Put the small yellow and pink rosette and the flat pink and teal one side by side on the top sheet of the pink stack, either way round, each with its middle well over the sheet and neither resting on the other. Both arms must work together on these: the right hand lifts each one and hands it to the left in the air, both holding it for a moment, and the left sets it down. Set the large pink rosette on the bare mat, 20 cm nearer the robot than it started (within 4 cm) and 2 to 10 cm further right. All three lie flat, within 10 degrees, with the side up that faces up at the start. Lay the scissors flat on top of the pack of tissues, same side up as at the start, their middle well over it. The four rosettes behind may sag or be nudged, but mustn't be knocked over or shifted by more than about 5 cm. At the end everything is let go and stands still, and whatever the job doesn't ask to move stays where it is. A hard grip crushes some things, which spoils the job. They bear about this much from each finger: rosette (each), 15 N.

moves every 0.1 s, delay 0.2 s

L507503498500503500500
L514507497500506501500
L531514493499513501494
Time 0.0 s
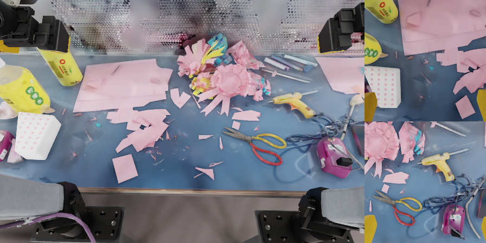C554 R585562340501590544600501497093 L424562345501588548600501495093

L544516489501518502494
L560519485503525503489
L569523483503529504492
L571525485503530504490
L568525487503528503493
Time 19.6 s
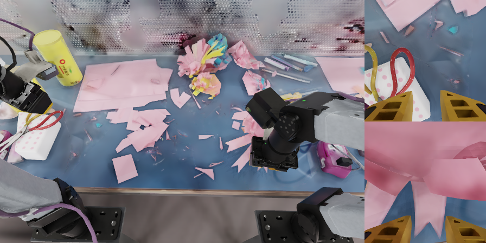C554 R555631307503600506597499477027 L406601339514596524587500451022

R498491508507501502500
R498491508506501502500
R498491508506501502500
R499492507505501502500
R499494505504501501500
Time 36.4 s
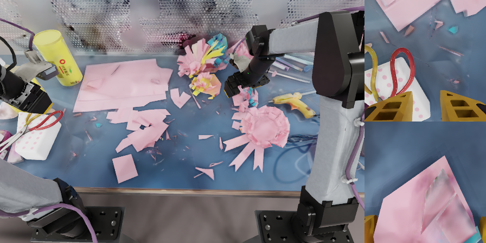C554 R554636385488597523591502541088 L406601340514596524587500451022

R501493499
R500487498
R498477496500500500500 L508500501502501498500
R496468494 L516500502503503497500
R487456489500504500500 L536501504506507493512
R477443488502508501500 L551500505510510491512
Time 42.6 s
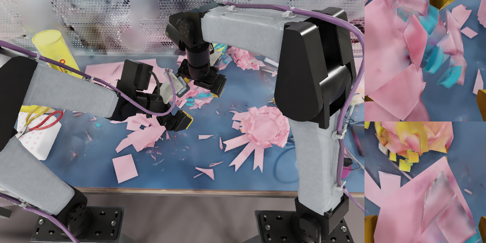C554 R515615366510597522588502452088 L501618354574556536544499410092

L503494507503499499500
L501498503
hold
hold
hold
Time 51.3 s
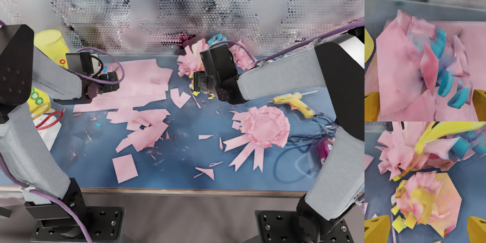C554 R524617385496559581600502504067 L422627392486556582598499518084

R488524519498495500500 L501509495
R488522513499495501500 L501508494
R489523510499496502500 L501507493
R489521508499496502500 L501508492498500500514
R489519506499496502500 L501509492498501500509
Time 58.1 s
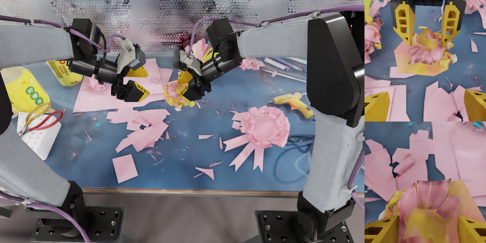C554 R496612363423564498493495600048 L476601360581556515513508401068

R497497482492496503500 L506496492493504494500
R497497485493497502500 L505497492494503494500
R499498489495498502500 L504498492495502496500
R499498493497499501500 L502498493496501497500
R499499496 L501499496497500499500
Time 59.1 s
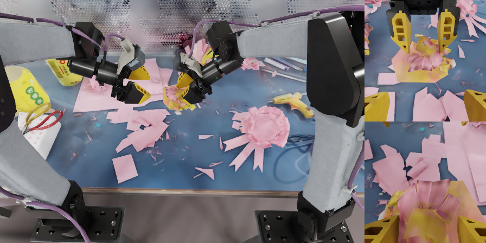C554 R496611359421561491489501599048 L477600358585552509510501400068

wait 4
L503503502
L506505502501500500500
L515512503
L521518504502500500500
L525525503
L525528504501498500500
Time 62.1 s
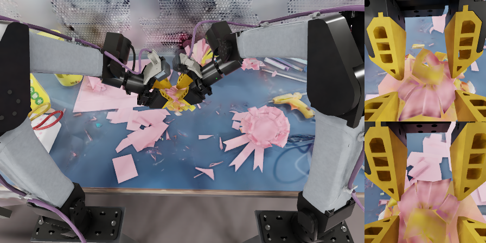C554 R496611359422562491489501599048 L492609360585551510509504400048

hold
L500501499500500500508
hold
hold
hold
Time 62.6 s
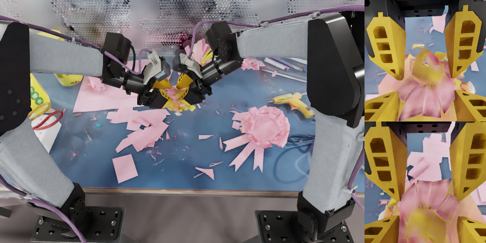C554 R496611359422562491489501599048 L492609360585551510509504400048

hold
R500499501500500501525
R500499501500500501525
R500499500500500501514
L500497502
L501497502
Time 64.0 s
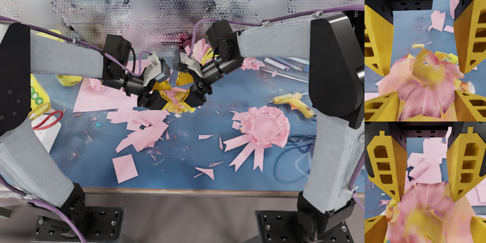C554 R497609358422562490489502599072 L492611359585552509509503400048

R546458503 L478497503501498500500
R538466498 L473496506501493499500
R529475493498497499500 L474495508501489499500
R516486490498496499500 L477493514501480498500
R508491491498497500500 L478490522502471498500
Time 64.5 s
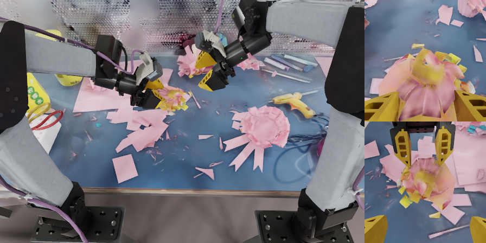C554 R512596363422562494492499600072 L484612362584553515517502401048

R504493495 L477485535504461498500
R503492498 L474481546505454498500
R503492499 L471480553505448498500
R503492499 L469479555506445498500
R502493500 L468478555506443498500
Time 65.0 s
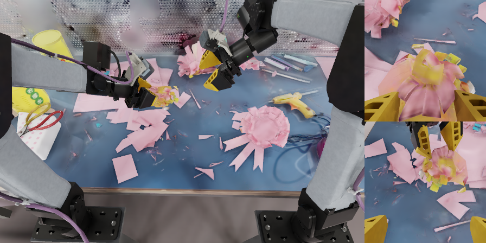C554 R514596361423563491489502599072 L474614370569556546556498417048

R501495500 L466476554507441498500
R500497500 L464480551507444498500
L462484551508447498500
L465492549508455498500
L468498543509461499500
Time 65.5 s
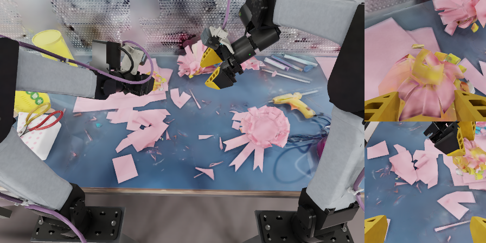C554 R514594360422562490489501599072 L465614384528559576594500465048

L475498533509472499500
L482495526510481499500
L489486521510488499500
L494480518511492499500
L496478516510494499500
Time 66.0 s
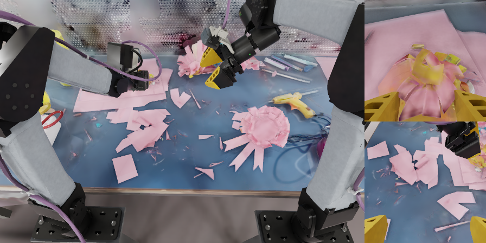C554 R514594360422562490489501599072 L456622391503560580600502495048

L497480514509495499500
L498481514509496499500
L498481513509497499500
L499483512508497499500
L500489507505498500500
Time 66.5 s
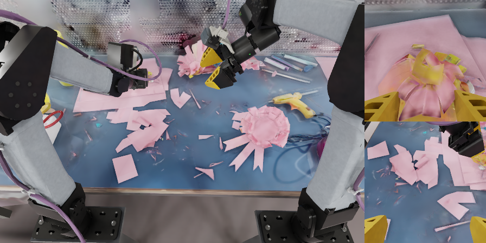C554 R514594360422562490489501599072 L455619393500556583600501499048

L500494504
hold
L501502499
L501502499
L501502499
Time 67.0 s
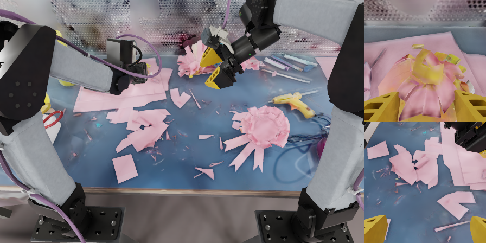C554 R514594360422562490489501599072 L455616395498552585600501501048

L501502499
L501502499
L501502499
L501502499
hold
L500504499
L500507499
L500513499
L500517499
L500518498
L499517496
L499514495
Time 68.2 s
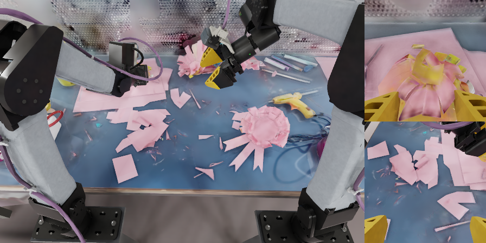C554 R514594360422562490489501599072 L455620396499553585600501501048

L499511494
L499509494
L499508493
L498509493498501500519
L499508493498501500519
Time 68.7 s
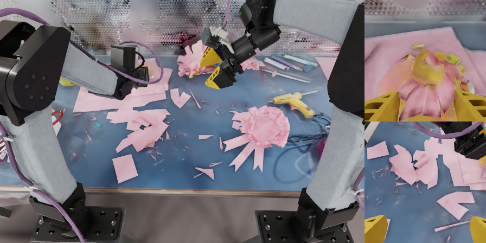C554 R514594361422562491489501599072 L456621396499551586600501501048

L499505496499501500511
L500502498
hold
hold
L500498500
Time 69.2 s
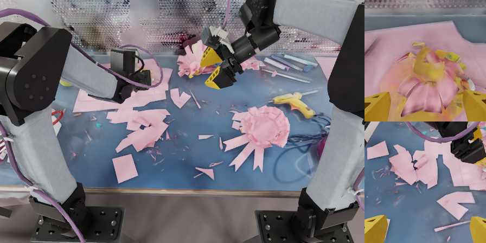C554 R514594361422562491489501599072 L455623394499552585600501501066

L499496500
L499489496
L500482492
L500470482
L500457472
L501445465
L502443460
L499458464
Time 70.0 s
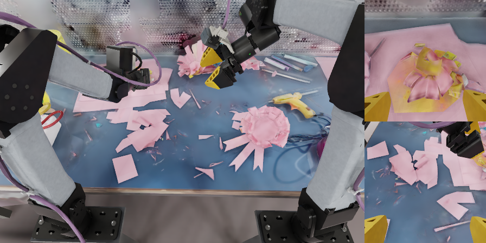C554 R514594361422562491489501599072 L456613389500551586600501499066

L496473469495497501500
L493493479494496502500
L493502485494496502500
L494500490496497502500
L494497492498497501500
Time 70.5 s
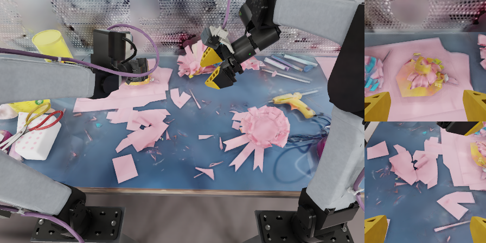C554 R514594361422562491489501599072 L457602381502551586600500498066

L495495493498497501500
L495494494
L496494495
L498493498
L499495500
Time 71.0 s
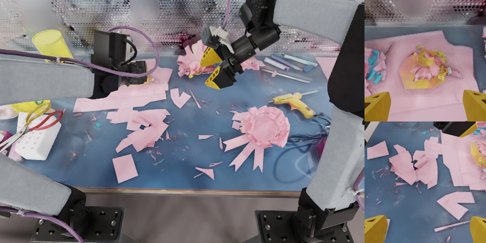C554 R514594361422562491489501599072 L456602379500553585600502500066

L500497501
L501497501
L501496502
L501496502
L501496502
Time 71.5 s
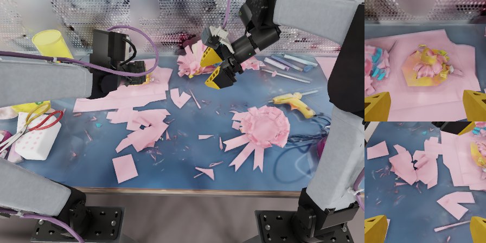C554 R514594361422562491489501599072 L455602378498554584600502501066

L501496502
L501496502
L501496502
L501496502
L501496502
L501496502
L501498501
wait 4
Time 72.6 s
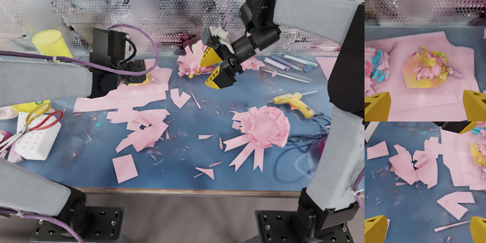C554 R514594361422562491489501599072 L456601379499553585600502501066

hold
hold
hold
hold
hold
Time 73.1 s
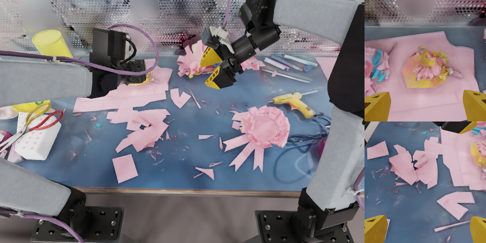C554 R514594361422562491489501599072 L456601379499553585600502501066

done
